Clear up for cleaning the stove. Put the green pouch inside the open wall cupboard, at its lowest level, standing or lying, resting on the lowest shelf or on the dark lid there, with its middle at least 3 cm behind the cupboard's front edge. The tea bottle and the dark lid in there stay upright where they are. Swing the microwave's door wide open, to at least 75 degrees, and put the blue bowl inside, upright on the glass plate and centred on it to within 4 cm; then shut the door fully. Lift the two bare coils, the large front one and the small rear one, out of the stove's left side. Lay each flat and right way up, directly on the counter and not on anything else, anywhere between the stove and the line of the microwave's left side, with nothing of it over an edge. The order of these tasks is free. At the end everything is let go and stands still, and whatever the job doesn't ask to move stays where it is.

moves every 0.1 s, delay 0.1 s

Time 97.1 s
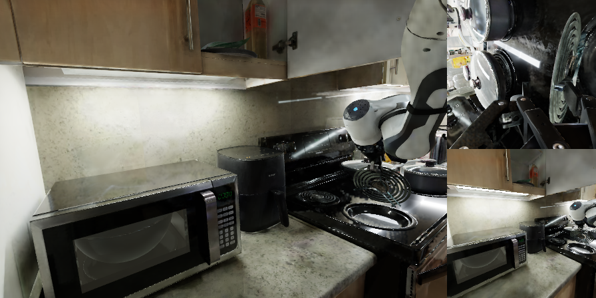C510 R648555449560561551455579459044e600455320

R497501498
R498501497
R499502497
R499502497
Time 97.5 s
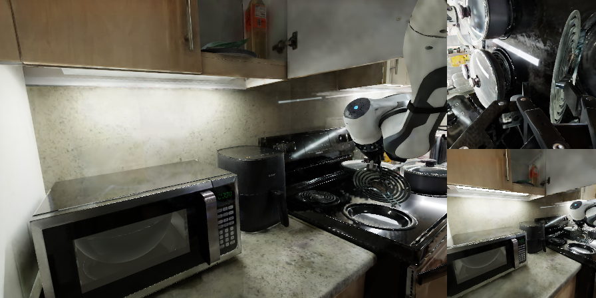C510 R647554449559562552454579459044e601455320

R500502498
R500501498
hold
hold
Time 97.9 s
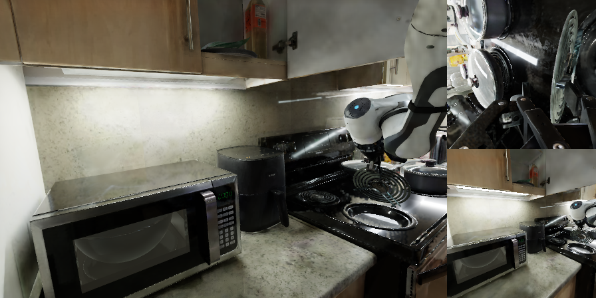C510 R646555449559562552453578459044e601455319

hold
R502499500
R502499500
R496508495499500501500
R491516490498500502500
R485524486497500503500
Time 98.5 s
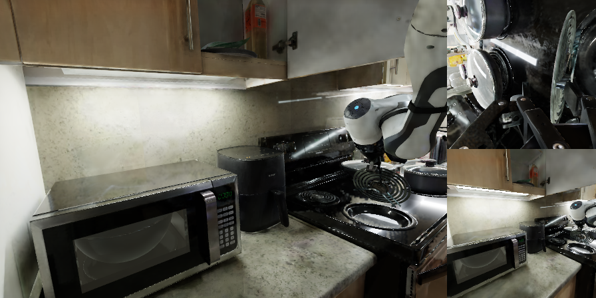C510 R646556448559563551453578458044e601455319

R481528484497500504500
R480528485497500505500
R482526486498501505500
R487520490499501504500
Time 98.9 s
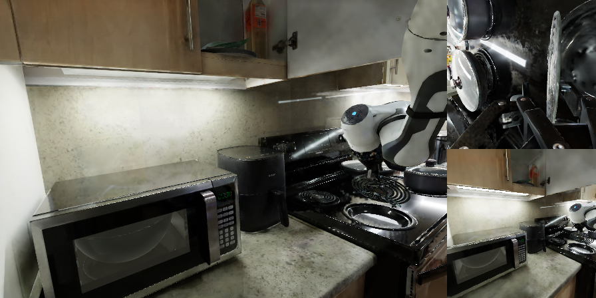C510 R640564442556567548451574454044e600455319

R493512496501501503500
R497506500
R498502502502501502460
R499501503502500501460
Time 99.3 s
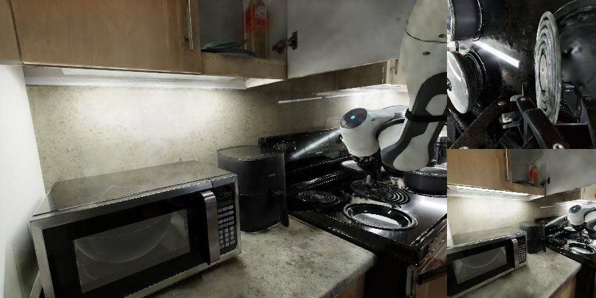C510 R639567440556568547450573453042e600455319

R499501503502500501460
R499501503502500501469
R500501503502500501478
R501501502501500500486
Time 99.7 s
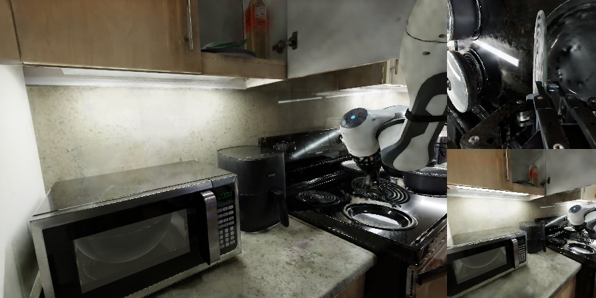C510 R638567441555569548449572454014e600455319

R502500503501500500486
R503500503501500499486
R503500503
R503500503
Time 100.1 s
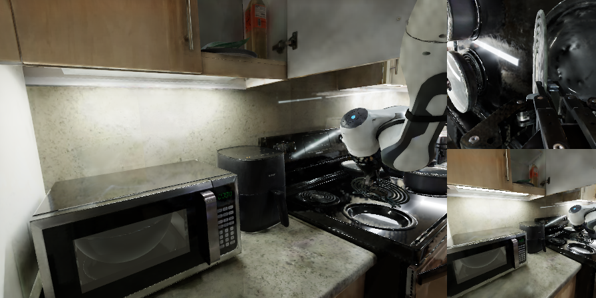C510 R638567441554569548448572455014e600455319

R503500502
R503500502
R500484500
R497469497
R497470497
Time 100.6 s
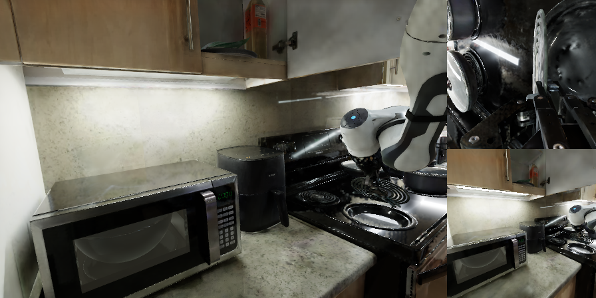C510 R638566441555568548449573455014e601454318

R496475496
R498484496
R500490496
R500492496
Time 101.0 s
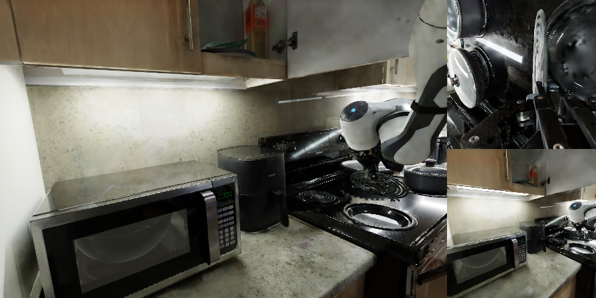C510 R637561441554568549448573456014e604452315

R500494496
R499494496
R500496497
R500498498
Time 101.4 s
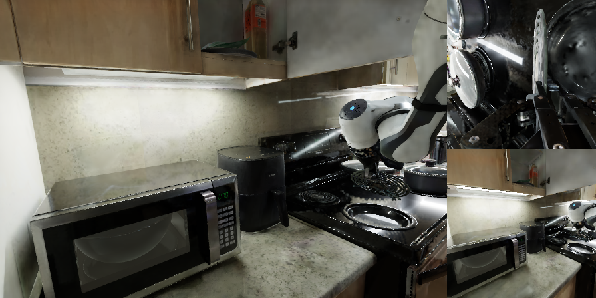C510 R637560440555568549449574455014e606452314

hold
hold
hold
hold
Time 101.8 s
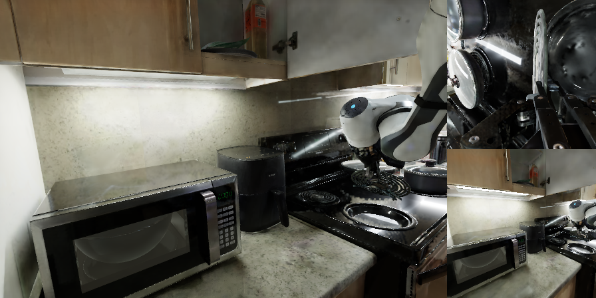C510 R637560440555568548449573455014e608451313

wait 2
R489496493
R477493484
R467490476
R458496473501500503490
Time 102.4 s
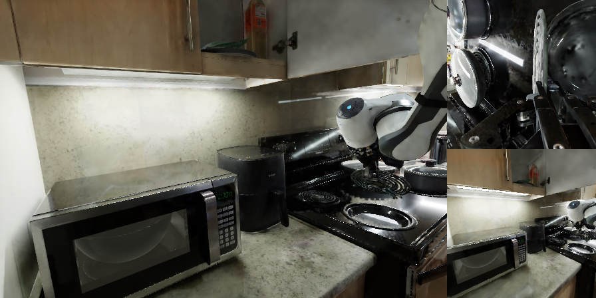C510 R633557437558565548453576455014e612450312

R455502472501499505490
R456506472501499505490
R468504480501500504490
R467503481502500502490
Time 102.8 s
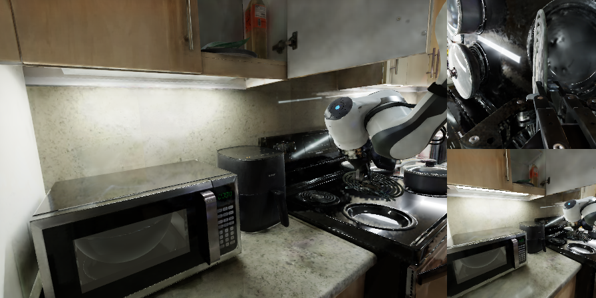C510 R621558429556567549452574453014e624448309

R465502482503501501490
R460503479503501500490
R469503483503501500490
R468504482
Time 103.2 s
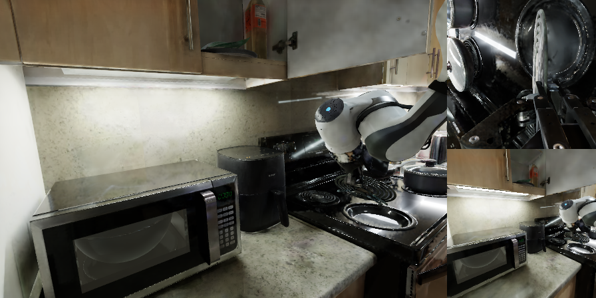C510 R610559424555566551453575454014e625448308

R467504480502502500490
R463505477502502499490
R471505481
R469506480
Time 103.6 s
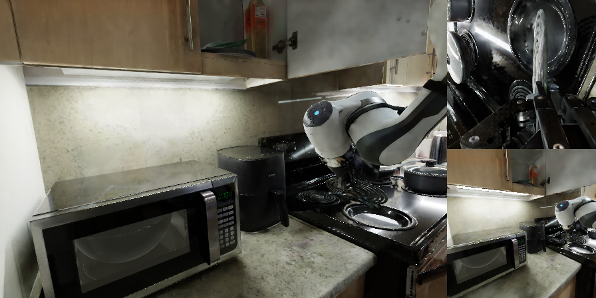C510 R600560419555565553454576454014e623448308

R468507479502503499490
R464507477502503498490
R472506482502502498490
R471507482502502497490
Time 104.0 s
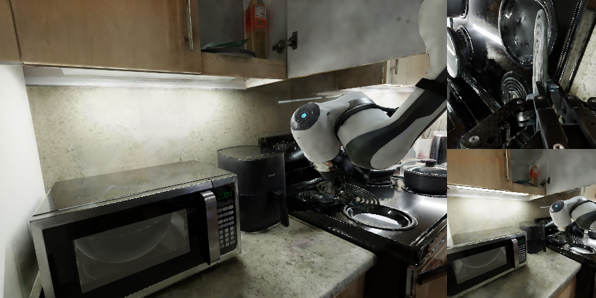C510 R590561413554565554454576454014e619448307

R469507482503503497490
R464507479503503497490
R472505485503503497490
R470507486503503497490
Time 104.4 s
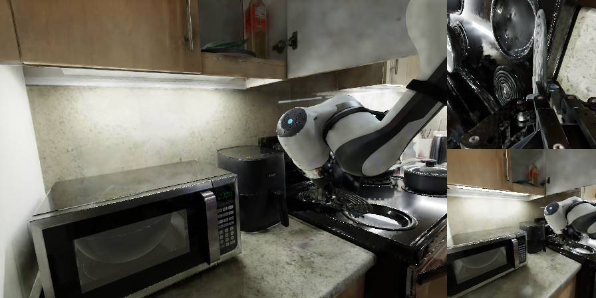C510 R580563407554564555455577454014e613448305

R468509487504503497490
R465511485504503496490
R462518487505503495490
R462525489506503494490
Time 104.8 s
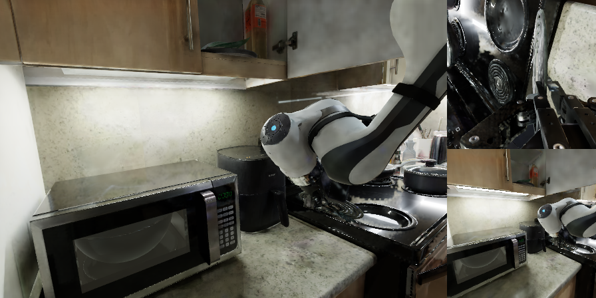C510 R570565402554563556456578455014e604449303

R465528493506503494490
R468536498506503494490
R469542502506503494490
R470548505507503495490
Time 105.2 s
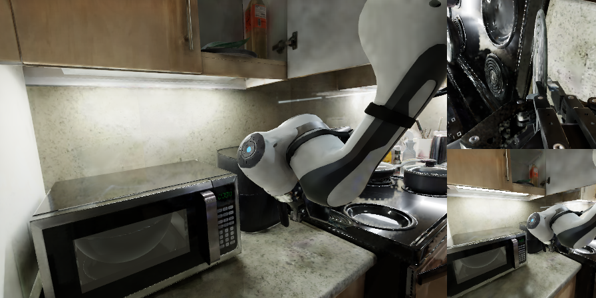C510 R560571398557558558460581458014e588454299

R472552508507503495490
R473556509506503495490
R480550510505503496490
R488543509504502497490
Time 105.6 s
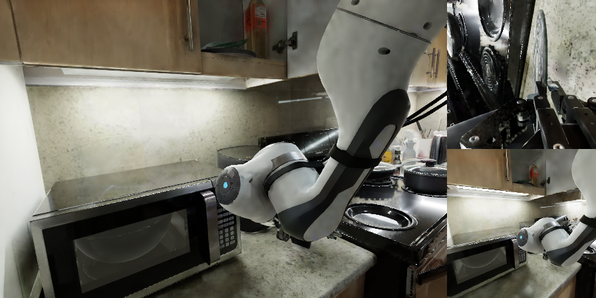C510 R551582398560552561464586462014e573463296

R496536508502502499490
R501528507501503500490
R503522505500504501490
R504518504499504502522
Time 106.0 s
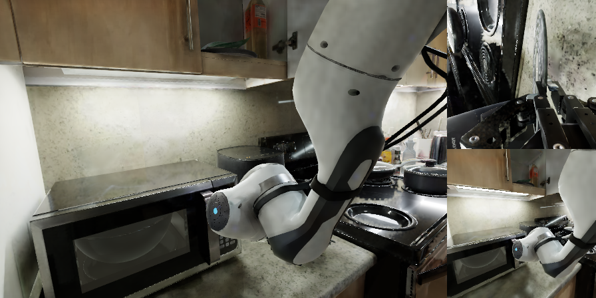C510 R549587399561548563467588465014e565469295

R504517502499503502522
R504517501499503502522
R505517500499503502514
R504516500499503502505
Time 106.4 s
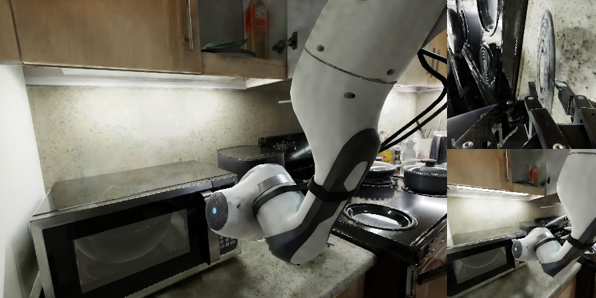C510 R550588400562549562466587465036e565470296

R503513500
R501508500
R499503500
hold
